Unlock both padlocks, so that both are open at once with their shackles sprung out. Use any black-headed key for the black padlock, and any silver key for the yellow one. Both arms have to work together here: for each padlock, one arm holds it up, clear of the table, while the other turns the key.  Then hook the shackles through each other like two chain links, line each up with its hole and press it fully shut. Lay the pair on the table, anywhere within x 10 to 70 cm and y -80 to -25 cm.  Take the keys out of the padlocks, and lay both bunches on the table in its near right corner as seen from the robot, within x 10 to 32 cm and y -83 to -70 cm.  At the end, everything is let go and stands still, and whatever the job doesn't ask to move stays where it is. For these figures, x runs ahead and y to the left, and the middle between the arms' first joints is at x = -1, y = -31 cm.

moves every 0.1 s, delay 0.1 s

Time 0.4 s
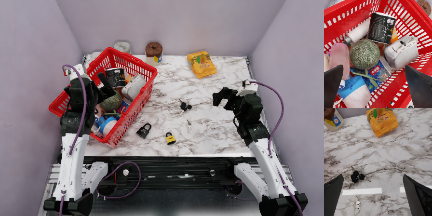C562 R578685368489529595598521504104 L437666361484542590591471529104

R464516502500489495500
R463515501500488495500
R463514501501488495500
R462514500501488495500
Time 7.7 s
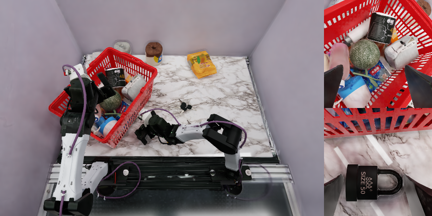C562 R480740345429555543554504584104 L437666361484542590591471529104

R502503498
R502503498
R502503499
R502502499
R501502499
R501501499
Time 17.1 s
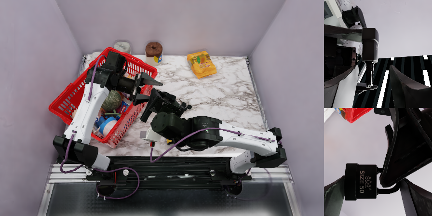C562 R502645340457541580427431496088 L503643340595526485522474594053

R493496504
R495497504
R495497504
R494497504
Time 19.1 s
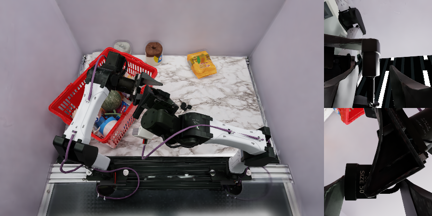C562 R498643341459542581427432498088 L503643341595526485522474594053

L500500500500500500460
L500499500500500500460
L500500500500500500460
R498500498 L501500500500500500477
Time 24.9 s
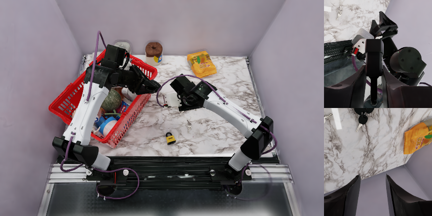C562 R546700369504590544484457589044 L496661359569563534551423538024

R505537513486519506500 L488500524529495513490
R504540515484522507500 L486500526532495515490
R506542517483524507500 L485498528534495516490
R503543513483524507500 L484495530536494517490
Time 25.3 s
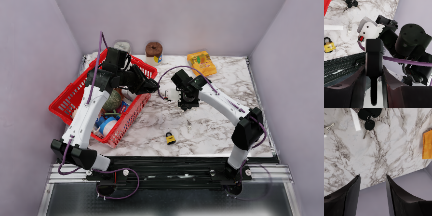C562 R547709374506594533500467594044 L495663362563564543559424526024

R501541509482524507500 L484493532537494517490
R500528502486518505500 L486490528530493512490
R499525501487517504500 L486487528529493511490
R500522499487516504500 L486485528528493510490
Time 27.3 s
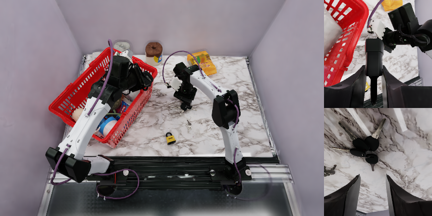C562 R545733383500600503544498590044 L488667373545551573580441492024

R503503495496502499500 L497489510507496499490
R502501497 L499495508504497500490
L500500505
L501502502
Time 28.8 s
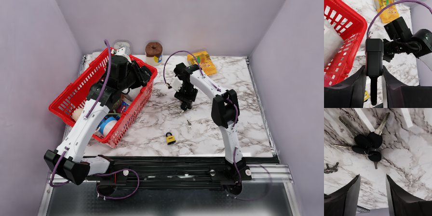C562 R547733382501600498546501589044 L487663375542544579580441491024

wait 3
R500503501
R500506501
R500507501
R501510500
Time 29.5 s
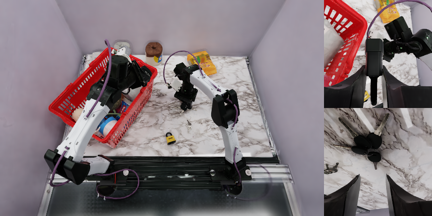C562 R546734382501600499546500589044 L487663376542544579580441491024

R502513499
R502514497
R503515496
R503516496498499498500
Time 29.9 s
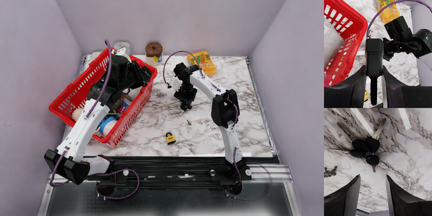C562 R546735383500600501546499589044 L487663375542545579580441491024

R504516496
R504518495
R504519495
R504517495
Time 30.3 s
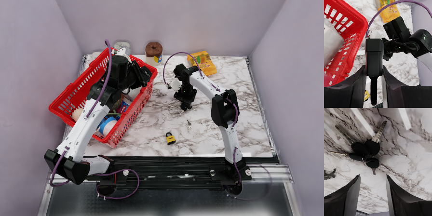C562 R546737383500600500546500589044 L487663375542545579580441491024

R504517495
R504517495
R504517495
R504516496
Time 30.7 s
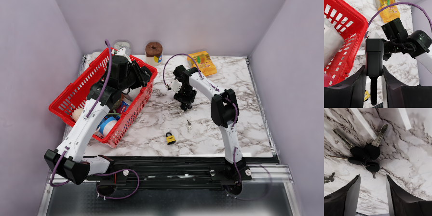C562 R546739383500600500546500589044 L487663375542545579580441491024

R504516495
R504516495
R505516494
R505515495
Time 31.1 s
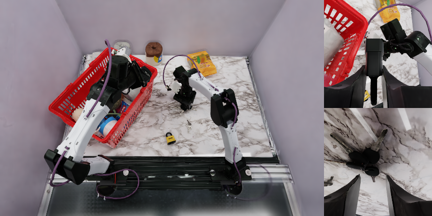C562 R546741383500600501546499589044 L487663375542545579580441491024

R505513494
R505511495
R505510494
R505510494
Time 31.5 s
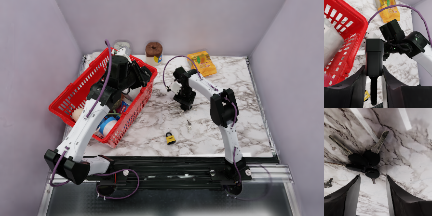C562 R546742383500600500546500589044 L487663375542545579580441491024

R505510494498499498500
R504508495
R503505497
hold
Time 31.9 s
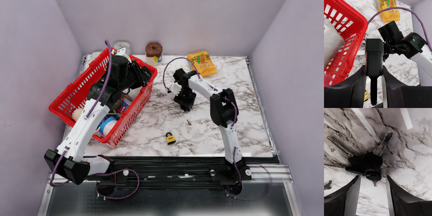C562 R546745382501600499545501589044 L487663375542545579580441491024

hold
hold
hold
R500499500500500500460
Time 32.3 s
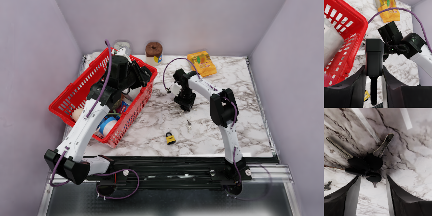C562 R546745382501600499545500589044 L487663375542545579580441491024

R500499500500500500460
R500499500500500500470
R500500500500500500475
R500499500500500500475
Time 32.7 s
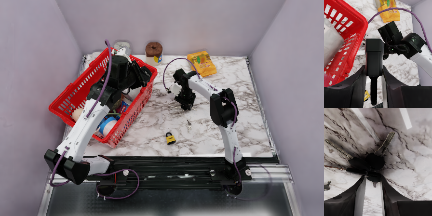C562 R547745382501600499545500589025 L487663375542545579580441491024

R500500500500500500475
hold
R500501500
R500503500
R500504500
R500500500
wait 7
R500491500 L512503491500505500490
R500483500 L524506482500509500490
R500474500 L534509474500513500490
R499473501 L529510477500511500490
R497466503501503503490 L526510476501511500490
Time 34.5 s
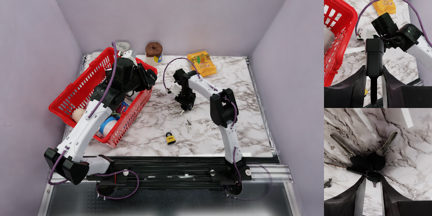C562 R547743382502600498545501589025 L496666370549547573580442484024

R497462502501506505490 L526506475502511499490
R497457500501509506490 L532504470503513498490
R497462500501509506490 L527501474503511498490
R495463498501512507490 L526501474503511497490
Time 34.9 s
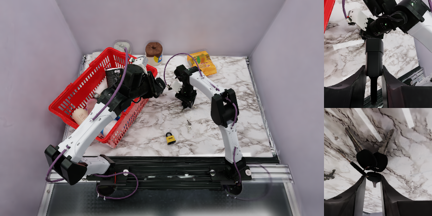C562 R547738382500600497548502588025 L504669363556548567578442477024

R493462497501514509490 L525501474503511497490
R492459498501516511490 L529504469503513497490
R492461499502514510490 L524502473503511497490
R491456500503518513490 L522501475503510497490
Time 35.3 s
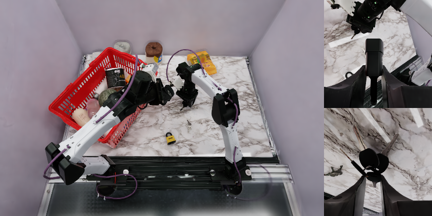C562 R547734382495600494558508581025 L514672354565548559574442466024

R489451499503521515490 L520500478503509497490
R487446498502525518490 L514498483503507497490
R486443499502527519490 L508497489503504497490
R485443499502527520490 L502497495503502498490
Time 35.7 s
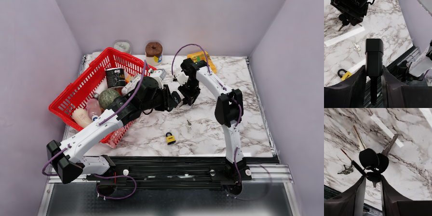C562 R546728381485599495569514571025 L519673350569548555571442461024

R484443498501527520490 L500497498502501498490
R483444497500527520490 L499498498
R483445497499527521490 L498498498
R484445497499527521490 L499498498
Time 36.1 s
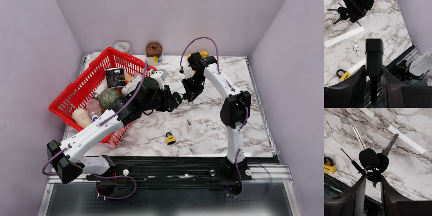C562 R543717381469595499583527549025 L519673349569547554571441460024

R485445496498527522490 L499496498
R485446496498526522490 L500496499
R484447497498526522490 L500498500
R483447498498525522490
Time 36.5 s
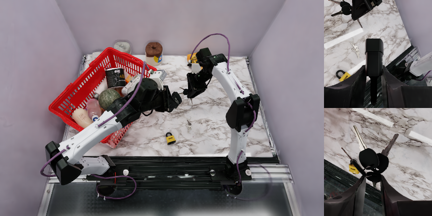C562 R542707380456590505587541526025 L519672349570545555570441459024

R483446498498525523490 L500502500
R484445498498525523490 L501502499
R485444499498525524490 L500502499
R486442499498524524490 L500502499
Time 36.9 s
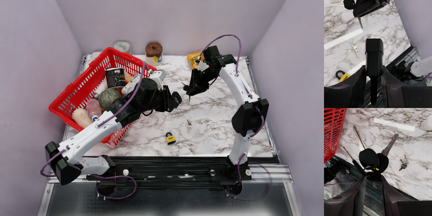C562 R539699379446584511584554505025 L519671349570545555570441459024

R486441499498524524490 L500502499
R487441499498523524490 L500502499
R487440498498523525490
R485442493499522524490
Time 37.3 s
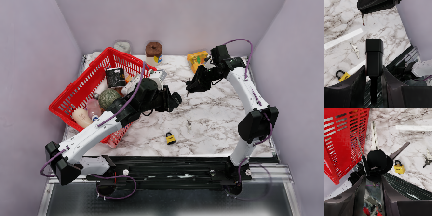C562 R537687378436574522571567480025 L519672349571545555569441459024

R484445490499520522490
R484451491501515519490
R483460491503509514490
R482470490504504511490
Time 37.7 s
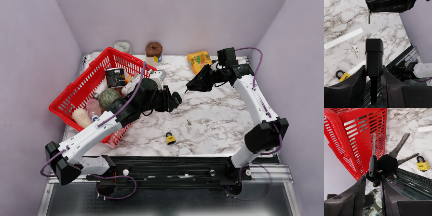C562 R536678376432566532556575465025 L519672349571545555569441459024

R481478488504501508490
R484479488505500506490
R487478490506500506490
R491477494507501505490
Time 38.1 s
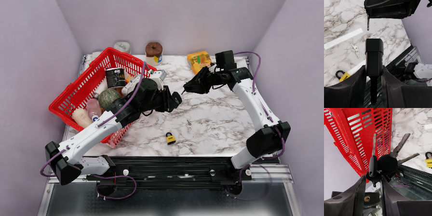C562 R533678372430565531554576463025 L519672349571545555569441459024

R491478494507501504490
R491479494507501504490
R490480492507500504490
R491481492507500504490
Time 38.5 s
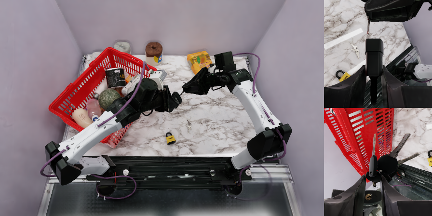C562 R531677370430564531553576463025 L519672349571545555569441459024

R493480496507500504490
R494480498507501504490
R495480500507501504490
R495480499507500504490
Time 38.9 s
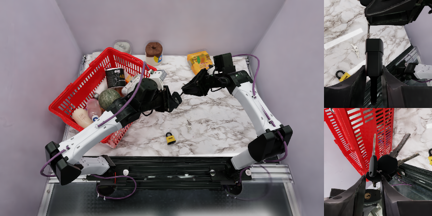C562 R531677369430564531553576462025 L519672349571545555569441459024

R495480499507500504490
R495480499507500504490
R495482499507500503490
R497487500505500502490
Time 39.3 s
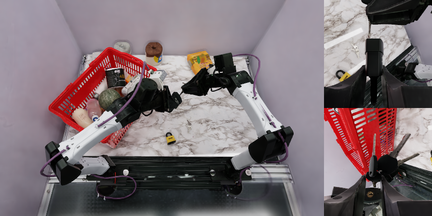C562 R530675369429562533552578465025 L519672349571545555570441459024

R498494501
R500499502
R500501502
R500501502
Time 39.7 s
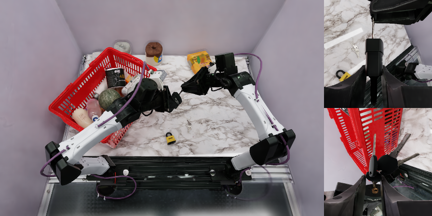C562 R529672369428560536551580467025 L519672349571545555570441459024

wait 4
R499500498502500504490
R499500495504500507490
R499500494504500508490
R498497490504499507490
R496490490505499507490
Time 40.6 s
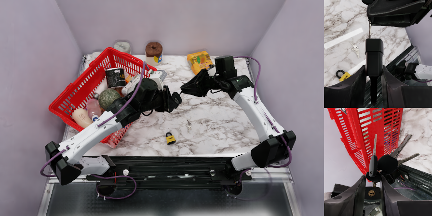C562 R529674368427557537548582468025 L519672349571545555570441459024

R496491491504498506490
R498495492502498504490
R498497493501498503490
R498499493500498502490
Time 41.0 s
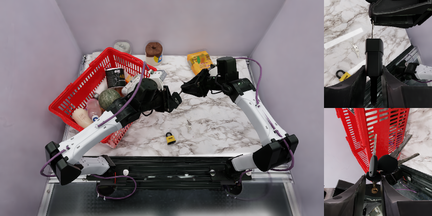C562 R529672368425553540545585471025 L519672349571545555570441459024

R498500493
R498500493
R499500493
R499499495
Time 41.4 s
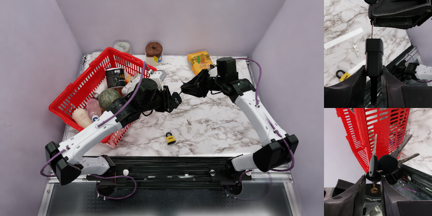C562 R528672367425553539545585471025 L519672349571545555570441459024

R500498497
hold
hold
hold
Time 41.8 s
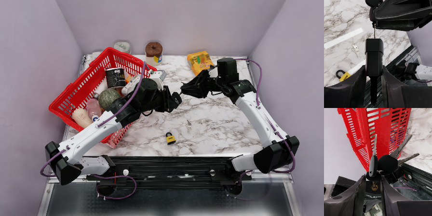C562 R528671366424552539544585472025 L519672349571545555570441459024

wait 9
R499501498
R498501496
R498501496
R499499497
R500497498
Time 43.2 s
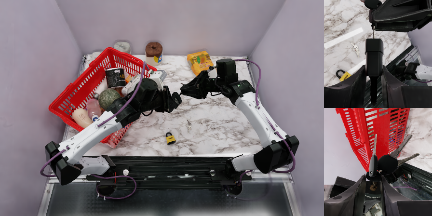C562 R528673365424552538544585471025 L519672348570545555570441459024

R500497498
R500497499
R500497499
R500497499
R500498499
hold
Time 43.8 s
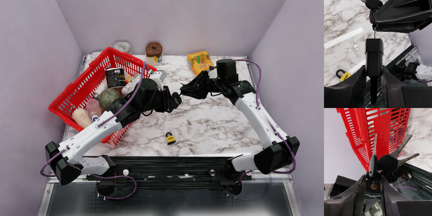C562 R528672365424552538544585472025 L519672348570545554570441459024

hold
hold
R499500499502500503490
R498500497503500505490
R497499496503500506490
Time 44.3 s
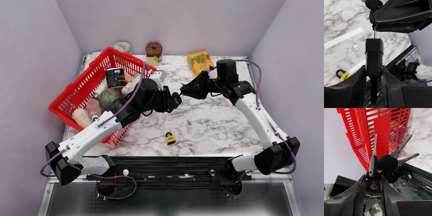C562 R528672365423551539543586472025 L519672348570546554570441459024

R495498495503500505490 L501498501
R494498495499499500490 L501498502
R494498494496498495490 L500498502
R494498494494498492490 L500498502
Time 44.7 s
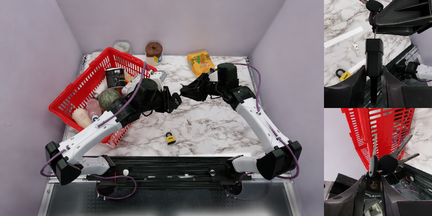C562 R527672363423549542541587473025 L519672348571546554570441459024

R494498493493498491490 L501498501
R492500492495497496490
R491500489498497500490
R491500490499496502490
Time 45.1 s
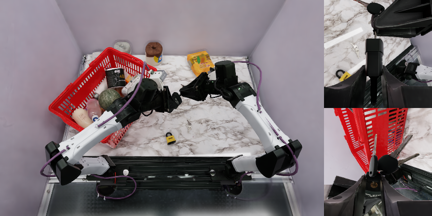C562 R527672363427555541546584470025 L519672348571545554570441459024

R491500490500496503490
R491499489500496504490 L501498501
R492499491500495504490 L501498501
R493498493500495503490 L501498501
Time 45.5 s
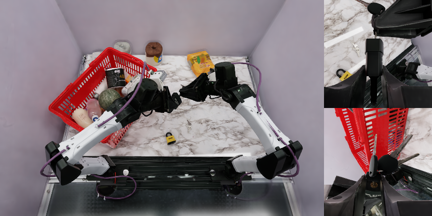C562 R527672363427553543544585470025 L519673348570546554570441459024

R493498493499494503490 L501497501
R493498493499494502490 L501497501
R493498493499494502490 L501497501
R493498493499495503490 L501498501
R493498493499495503490 L501498501
R493498493499494503490 L501498501
R493498493499495502490 L501498501
R493498493499495502490 L501498501
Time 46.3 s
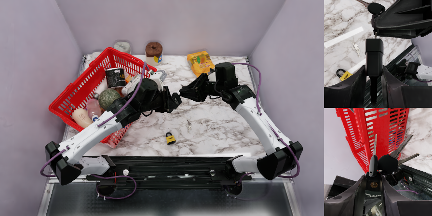C562 R527672363427553543544585471025 L519673348570546554570441459024

R493499493499493505490 L501498501
R492500493499492507490 L501498501
R492500493499491509490 L501498501
R492500493499490510490 L501498500
R493500492496491505490 L502497500
R496500495495494498490 L501498500
